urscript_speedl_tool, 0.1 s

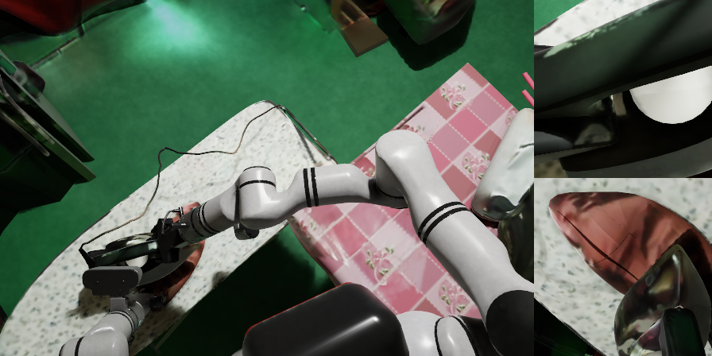R -226 868 147, -66 74 -13, 22 3 -98, 26. L -260 988 65, 0 94 34, 100 0 1, 26. Camera 1038, 0 95 32, 100 0 0

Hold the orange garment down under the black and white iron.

speedl(in_tool([0.007, -0.006, 0.001, 0.01, -0.02, 0.01]), a=5) # right
rq_move(255) # right
speedl(in_tool([0.004, -0.003, 0.022, 0.00, 0.00, 0.00]), a=5) # left
rq_move(153) # left
